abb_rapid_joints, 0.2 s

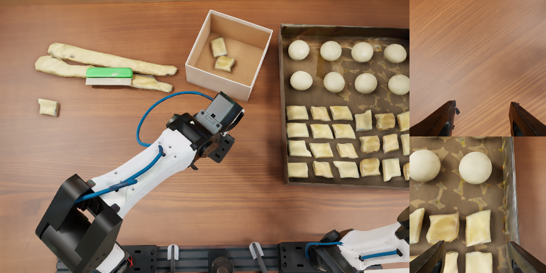R joints -53 101 69 -30 -30 -45, 315 -528 124, 64 -1 -77, -2 -100 0, 51. L joints -43 98 66 -40 -3 -4, 279 2 97, 26 -19 -95, -61 -79 -1, 44. Camera 38 27 919, 29 0 -96, -2 -100 -1
T_ROB_R: MoveAbsJ [-52.8,100.5,68.6,-30.2,-30.3,-44.9], vmax, fine, tool0;
T_ROB_R: g_MoveTo 51.4;
T_ROB_L: MoveAbsJ [-42.6,98.1,66.4,-39.7,-2.7,-4.3], vmax, fine, tool0;
T_ROB_L: g_MoveTo 43.8;

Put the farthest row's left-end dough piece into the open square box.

T_ROB_R: g_MoveTo 52.7;
T_ROB_L: MoveAbsJ [-39.0,93.1,61.0,-36.9,-6.0,-10.5], vmax, fine, tool0;
T_ROB_L: g_MoveTo 44.6;
